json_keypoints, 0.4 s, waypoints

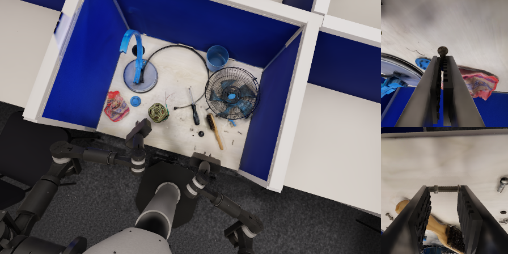R 421 -157 52, 32 -5 -95, 3 100 -5, 23. L 477 234 76, 47 35 -81, -82 51 -25, 3. Camera 435 -57 1228, 9 2 -100, 28 -96 0
{"right": {"points": [382.4, -151.1, 166.0, 420.1, -179.1, 53.4, 421.2, -135.7, 51.4]}, "left": {"points": [420.9, 191.9, 173.7, 467.3, 239.4, 73.1, 486.1, 227.7, 78.8]}}

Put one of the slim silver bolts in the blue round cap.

{"right": {"points": [382.8, -83.8, 166.8, 419.9, -73.7, 52.7, 408.5, -57.3, 52.2]}, "left": {"points": [546.9, 247.2, 159.4, 561.2, 305.7, 55.1, 580.5, 300.7, 56.8]}}
